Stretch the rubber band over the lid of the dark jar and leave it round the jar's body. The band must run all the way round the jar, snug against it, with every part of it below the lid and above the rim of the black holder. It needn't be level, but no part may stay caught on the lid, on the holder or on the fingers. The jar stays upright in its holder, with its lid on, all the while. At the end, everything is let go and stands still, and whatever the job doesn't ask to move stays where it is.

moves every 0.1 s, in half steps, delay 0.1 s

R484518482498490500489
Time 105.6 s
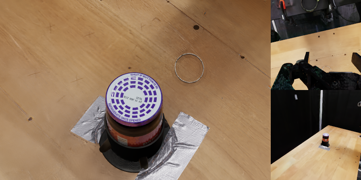C563 R550578360513599511553503415087e613468438

R466534463496480502489
R454548449494472503491
R447558441496466502489
R443564436496464502489
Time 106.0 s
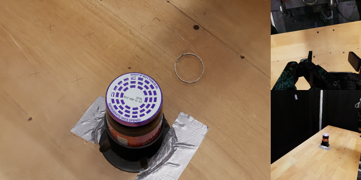C563 R546582356510599509560501420075e609468435

R445560439496464502491
R445562439496464502489
R445564441494462505489
R452558447494464505491
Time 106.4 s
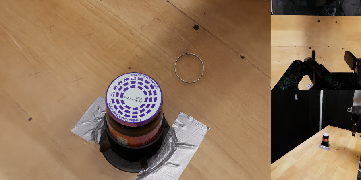C563 R538592347507599507574499433055e598469425

R454564449494462505489
R454568449494460505489
R459560456496466504491
R459564458496466504489
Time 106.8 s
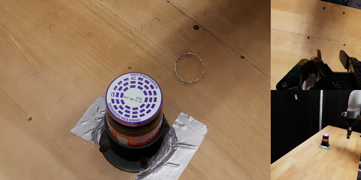C563 R533600341505600505584499446044e591470418

R462562460494466505489
R464558464494466505491
R471544475496474502500
R476538480498478502489
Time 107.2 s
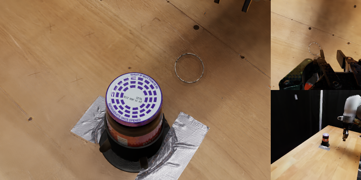C563 R530609336503600503591499459033e585474411

R476532482498480504489
R476528484496482504491
R479526488496484504500
R479524490498486502500
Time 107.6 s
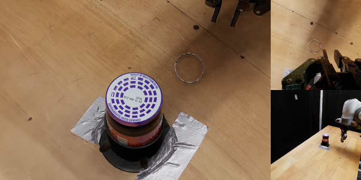C563 R528615334502600501595499468021e581476407

R479522492498488502500
R479520492498488504500
R479520494498488504500
R479518496498488504500
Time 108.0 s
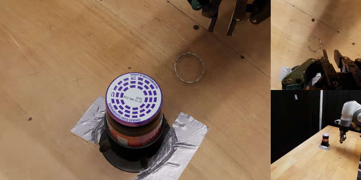C563 R527617332501600500596499473021e579477406

R482512498500492502500
R482508500
R484504500
R484502502
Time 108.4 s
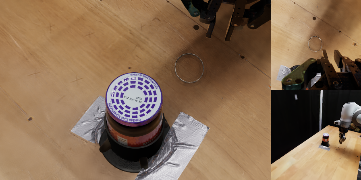C563 R527619332501600500597499475021e578478405

R484502504
R486500503
R488502503
R492502503
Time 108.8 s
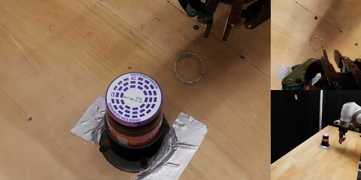C563 R525619332501600500597499476021e577478405

R496502500
hold
hold
hold
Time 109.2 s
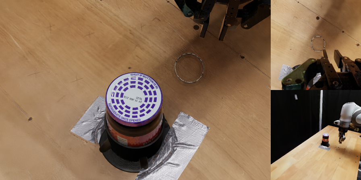C563 R525619332500600501597500477021e576479404

hold
R500528496
R499558494
R501560494
R501576492
R499576488
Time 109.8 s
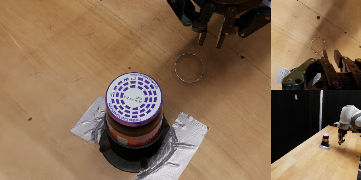C563 R525625332500600500598500478021e574481402

R499566486
R499560486
R501552488
R501544490
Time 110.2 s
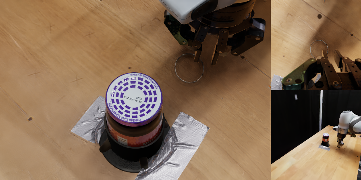C563 R524636331501600500598499478021e569486397

R501532492
R501522494
R501514494
R501512494
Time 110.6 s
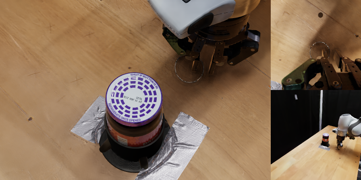C563 R524641331501600500598499478021e566489394

R504510496
R504510496
R504508496
R504508496
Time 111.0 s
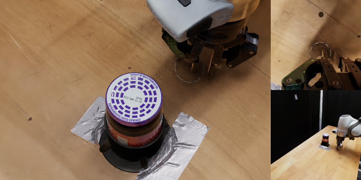C563 R524642331501600500598499478021e566490393

R504508496
R504508496
R504508496
R504510496
R504514496
R504516496
R504518498
R504520498
R504520498
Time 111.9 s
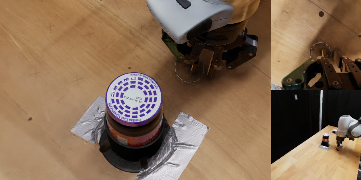C563 R524643331501600500598499478021e565490393

R504520498
R504520498
R504520498
R504520498
R504520498
R504520498
R504520498
R504520498500504502478
R504520498500504502478
R506518497500504502481
R500500500500500500500
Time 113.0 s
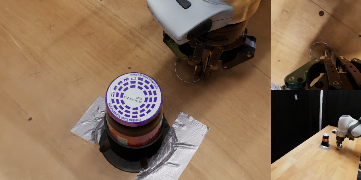C563 R524643330501600500598499479006e566490393

R500500500500500500508
R500500500500500500508
R500500500500500500507
R502504502
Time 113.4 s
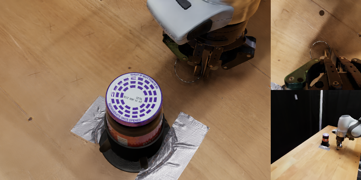C563 R524643330501600500598499479010e565490393

R504506502500502500500
R506510501500504500500
R506512501
R506512501500506500490
R506512501500506500490
R506512501500506500492
R506512501
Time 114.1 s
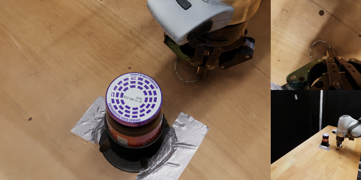C563 R524643330501600500598499479002e565491393

R506512501
R506512501
R506512501
R506512501
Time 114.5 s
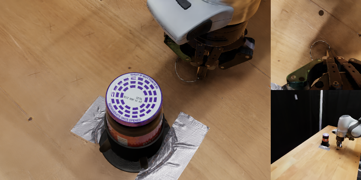C563 R524643330501600500597499478002e566490393

R506512501
R506512501
R506512501
R506512501
R506512501
R506512501
R506512501
R506512501
R506512501
R506512501
R508480499507496505498
R508450499511492509498
R510432495522482516498
R510416497530476521498
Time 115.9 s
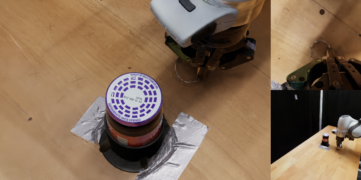C563 R524642330498600502598502481002e567490392

R512410495535474524498
R512412495535472526498
R510420495535472526498
R508426497535472526498
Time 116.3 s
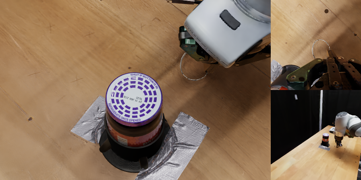C563 R525631327483597517599517501001e575487391

R506430495537472526498
R505434493537472526498
R505436489535472526498
R504438485535472528498
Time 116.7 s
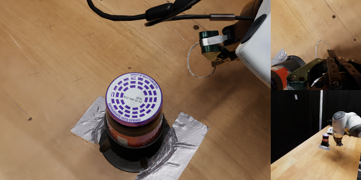C563 R526624325467590530594527522001e581486388

R504444483535472528498
R506450481535472528498
R506458479535470528498
R504462477535470528498
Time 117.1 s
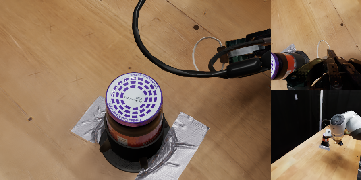C563 R527617322450578536584534542001e585487385

R504464477535470526498
R501464476537470526498
R501464476537470526498
R501464476537468526498
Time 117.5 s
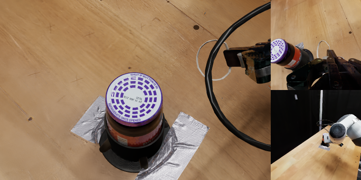C563 R528614319436566538572536559001e589490381

R501466476537468526498
R502468478537468526498
R500468478537470526498
R500468478537470528498
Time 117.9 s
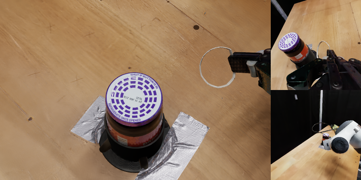C563 R528610315421550535555533577001e593493377

R498470480537470528498
R498470480537468528498
R498472484537468528498
R497472488537470528498
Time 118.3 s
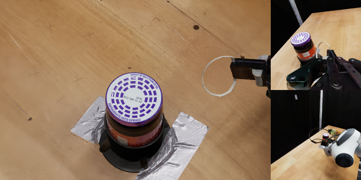C563 R527608311409531526534523591001e597497372

R495474494537470528498
R496474498537470528498
R494474503537468528498
R492472505535468528498
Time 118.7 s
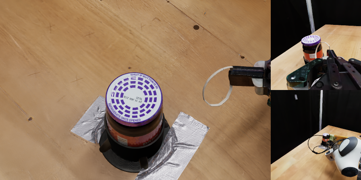C563 R526607308402515514516510598001e599500370

R497474508526478519498
R501476512515490512498
R505476512509496507498
R507474509505498506498
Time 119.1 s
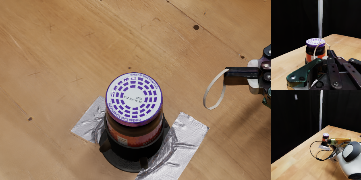C563 R524607308401508506506501600001e601501369

R507476509505500506498
R507476509
R507480509
R505484508
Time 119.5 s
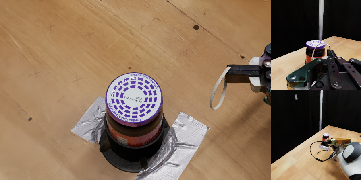C563 R525605308400505506506500600001e601501369

R503488508
R501492506
R499496506
hold
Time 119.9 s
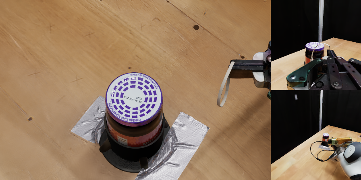C563 R525603309400504506506499600001e602500370

hold
R500504500
R500506500
R500506500
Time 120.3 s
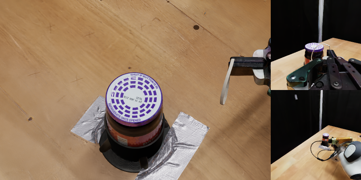C563 R525603309400504506506499600001e602499370

R500506500
R500506500
R500504500
R500504498
R500504498
R500504498
R500504496
R500504496
R500504496
R476490484498500502499
R453476471499500508499
R436466463499500510499
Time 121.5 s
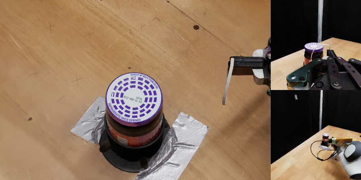C563 R524602309400505507507500600001e601499370

R416466469501498510499
R405474478503496508499
R406482486502496504499
R403490492
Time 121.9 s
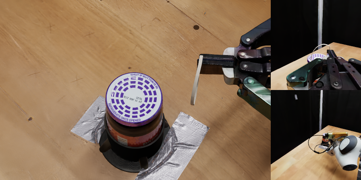C563 R514597307400502508508500600001e598499370

R403494492
R423496490502494504499
R432502489502494504499
R440510486502494504499
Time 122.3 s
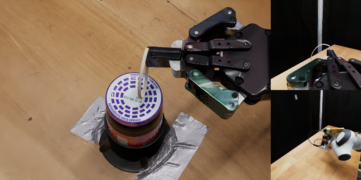C563 R500595308400502508508501600001e593499371

R458518484502494504499
R472522483502494504499
R496528480502494504499
R514530480502494504499
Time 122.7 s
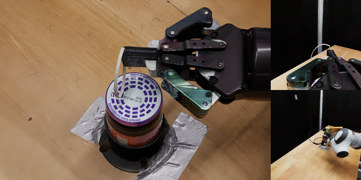C563 R495597309400502508508500600001e591501370

R524526479500494504499
R530522481500496504499
R531516485498496504499
R531512489497498506499
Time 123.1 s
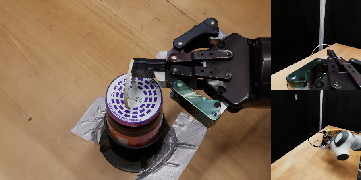C563 R498600307400503506506498600001e592502369

R529510493497500506499
R530510497497500506499
R522506500499502508499
R520506500499502508499
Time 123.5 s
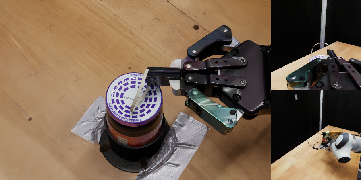C563 R502602306400504505505498600001e593503368

R520506502499502508499
R520506500497502508499
R520504500497502508499
R518504500497502508499
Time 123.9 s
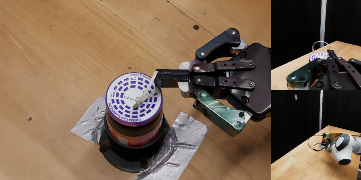C563 R505603306400504506506498600001e594503368

R516504500497500508499
R516504500497500508499
R512502501499500508499
R510500501499502506499
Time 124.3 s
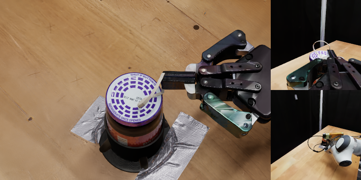C563 R506604305400503505505498600001e595504368

R508500503499502506499
R506500503499502506499
R506500503499502506499
R506500501499502506499
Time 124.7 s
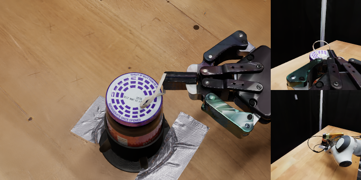C563 R507604306400503505505498600001e595504367

R506500501499500506499
hold
hold
hold
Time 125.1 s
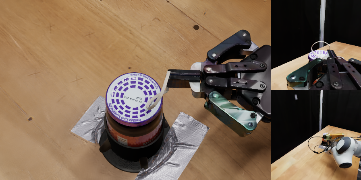C563 R508604306400501506506499600001e595505367

R498498496
R498498496
R498498496
hold
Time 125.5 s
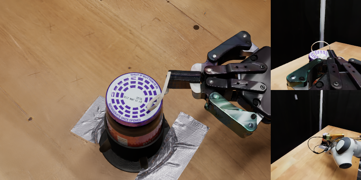C563 R508604306400500506506499600001e595505367

hold
hold
hold
hold
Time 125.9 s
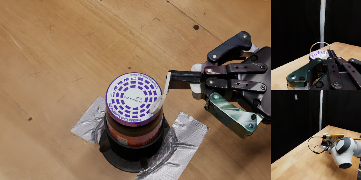C563 R508604306400500506506499600001e595505367

R498500502500500500514
R498500504500500500508
R499500508500500500516
R499502510500500500507
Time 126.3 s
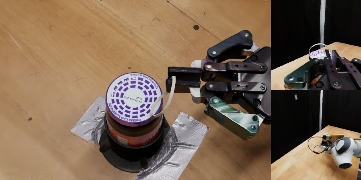C563 R508604306400500506506499600010e595505367

R499502514500500500517
R500502516500500500510
R500500516500500500508
R499498514
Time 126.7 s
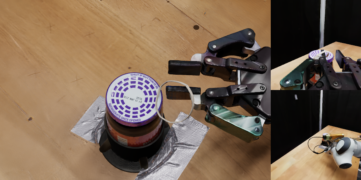C563 R508604306400500506506499600028e595505367

R499498512
R499498512
R499498512
R499496510
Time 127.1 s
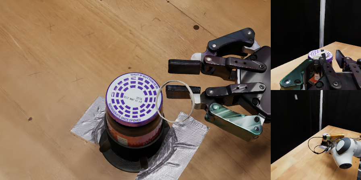C563 R508604307400500506506499600028e595505367

R499496508
R500494504
R500494502
R500492500
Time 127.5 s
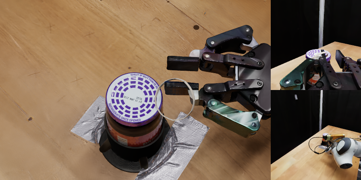C563 R507605308400500507507499600028e595505367

R500492500
R500494500
hold
hold
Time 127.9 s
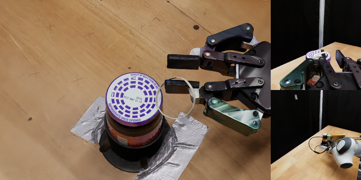C563 R507604308400500506506500600028e595504367

hold
hold
R500504498
R500504498
R500504498
R500504498
R500504498
R500504498
R500504498
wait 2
R502510496486500499500
R503516494472500501500
